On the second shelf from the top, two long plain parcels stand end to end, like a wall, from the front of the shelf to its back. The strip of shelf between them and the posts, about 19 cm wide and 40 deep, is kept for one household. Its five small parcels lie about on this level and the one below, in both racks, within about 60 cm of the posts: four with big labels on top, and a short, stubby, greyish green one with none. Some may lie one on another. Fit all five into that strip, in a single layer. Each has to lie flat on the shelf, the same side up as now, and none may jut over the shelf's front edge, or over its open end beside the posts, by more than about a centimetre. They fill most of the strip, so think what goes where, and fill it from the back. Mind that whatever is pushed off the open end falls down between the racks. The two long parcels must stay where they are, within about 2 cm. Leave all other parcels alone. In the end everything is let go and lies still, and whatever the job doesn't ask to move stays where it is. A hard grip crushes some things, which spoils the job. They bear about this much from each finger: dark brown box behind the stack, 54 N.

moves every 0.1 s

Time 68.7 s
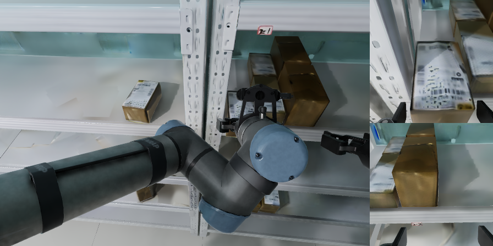C548 R592608336509558581599500489087 L537616355507564577600500491087

L498485482
L498488486
L498492491
L499495494
L499497497
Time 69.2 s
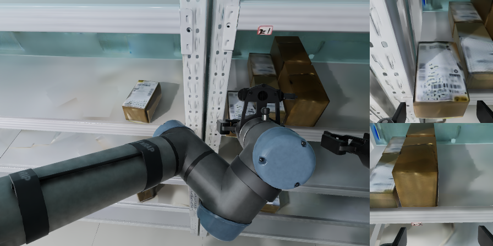C548 R592608336509558581599500489087 L536613352507564577600500491087

L499498498
hold
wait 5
L489499504499501501500
L459496510496504502500
L424493514493509502500
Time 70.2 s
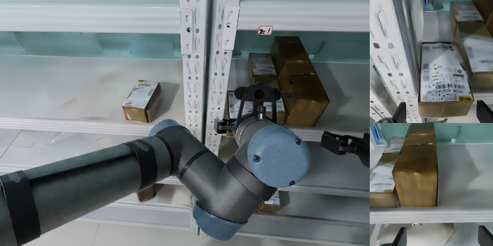C548 R592608336509558581599500489087 L532612352508564576599500489087

L395492512491513502500
L387492505492515501500
L403494499494514500500
L432496496496510500500
L460498495498507500500
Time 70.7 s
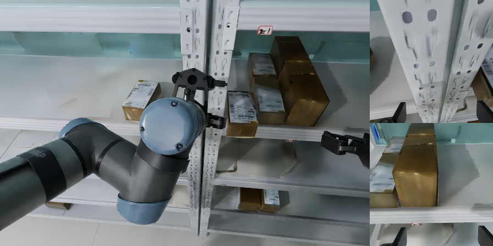C548 R592608336509558581599500489087 L504610354517570569597500477087

L479500497499504500500
L490500498
L496501500
L498500500
hold
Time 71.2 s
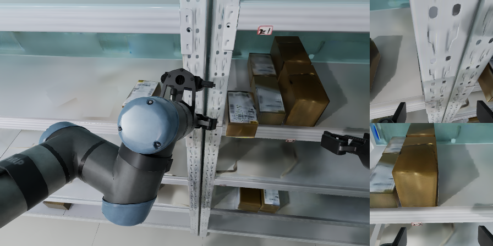C548 R592608336509558581599500489087 L500610354519571568597500474087

hold
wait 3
L495500503
L478500511
L454500521498499501500
L428500529
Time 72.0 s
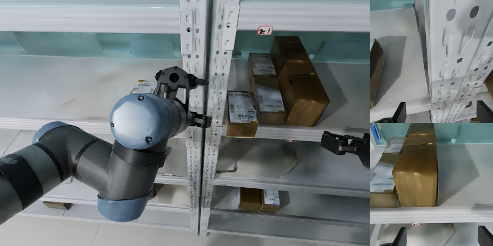C548 R592608336509558581599500489087 L495610356518571568597500474087

L407499533
L394498532
L393497527
L403496520501500499500
L424496513
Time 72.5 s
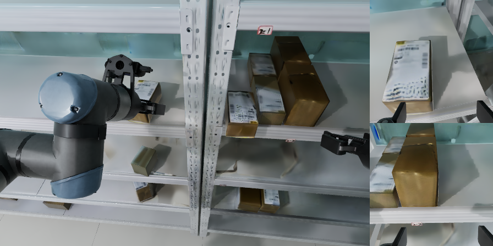C548 R592608336509558581599500489087 L466609366517572567597500475087

L450497508
L471498504
L485499502
L493499500
L497500500
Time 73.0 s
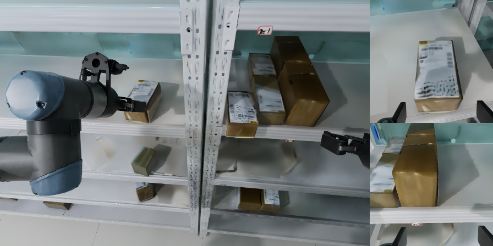C548 R592608336509558581599500489087 L456609367518571568597500475087

hold
hold
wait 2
L502504504
L503509507501499500500
L504513511
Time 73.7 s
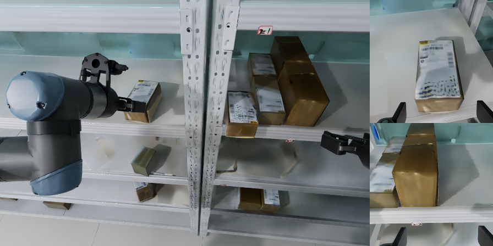C548 R592608336509558581599500489087 L456610368518571568597500475087

L504516513
L504516513
L504515513
L504515513
L504514513
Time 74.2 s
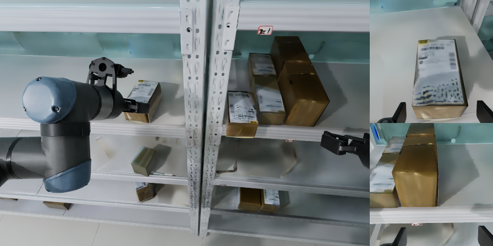C548 R592608336509558581599500489087 L457614372518571569597500475087

L503512512
L503511511
L502510510
L502509510
L502509509
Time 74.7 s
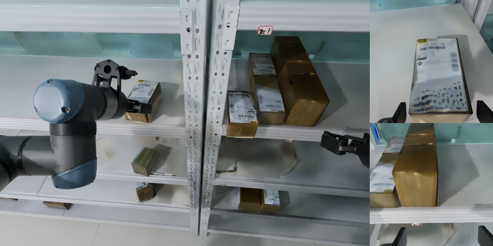C548 R592608336509558581599500489087 L458618375518571569597500475087

L502508508
L502507508
L502505507
L502504506
L501504506
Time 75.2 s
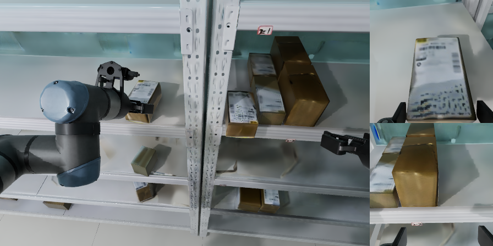C548 R592608336509558581599500489087 L458620377518571569597500475087

L501504505
L501503505
L501503505
L501503504
L501502504
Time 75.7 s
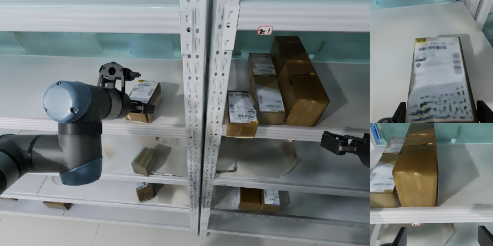C548 R592608336509558581599500489087 L459621378518571569597500475087

L501502504
L501502504
L501502504
L501502504
L501502504
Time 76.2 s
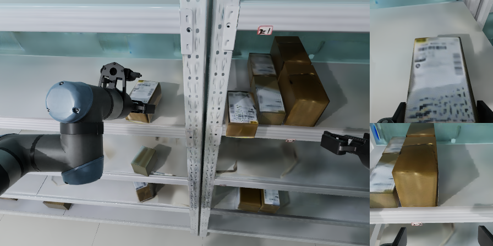C548 R592608336509558581599500489087 L459622379518571569597500475087

L501502504
L501502504
L501502504
L500502503
L500501502
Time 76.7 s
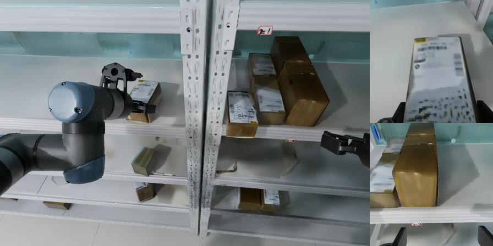C548 R592608336509558581599500489087 L459623379518571569597500475087

hold
hold
hold
L500500501500499500460
L500500501500499500460
L500500501500499500460
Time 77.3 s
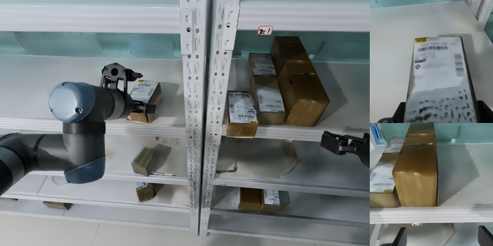C548 R592608336509558581599500489087 L459623380517571569597500476081

hold
L500500500500500500460
L500501500500500500460
L500501500500500500460
L500501500500500500460
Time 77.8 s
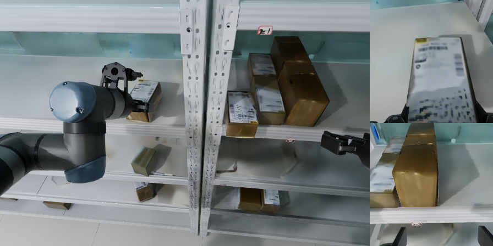C548 R592608336509558581599500489087 L459623380517570569597500476073

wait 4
L500495497
L499490494
L498484492
L498479491
L497476492
L498481494
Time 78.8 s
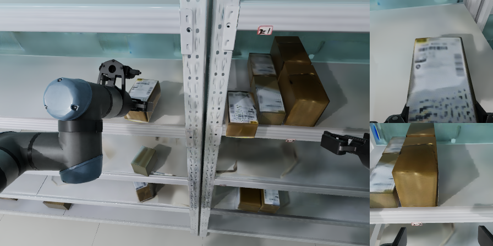C548 R592608336509558581599500489087 L459619378517571569597500476073

L499486496
L499491498
L500494499
L500495500
L500496500
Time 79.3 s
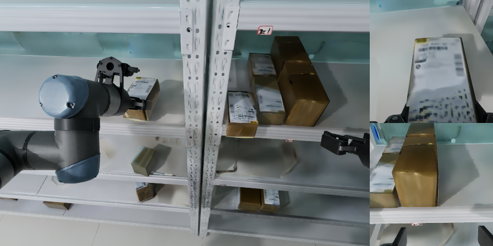C548 R592608336509558581599500489087 L459617377517571569597500476073

L500496500
L500497500
hold
hold
hold
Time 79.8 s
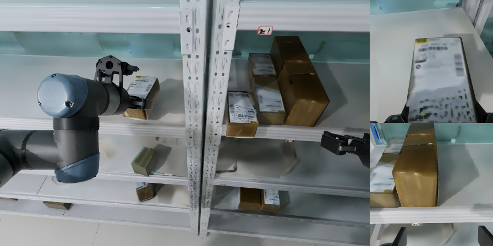C548 R592608336509558581599500489087 L459616377517570569597500476073

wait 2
L505501494499500500490
L518500476498499500490
L535498450496496500490
L549496420496494501490
L556494394496492501490
L553492375498491501490
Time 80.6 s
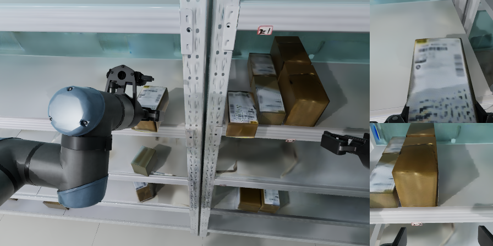C548 R592608336509558581599500489087 L469615360514573567598500480073

L538493399499492501490
L527492397501492500490
L516492402503493500490
L509492409504493500490
L504493426504495499490
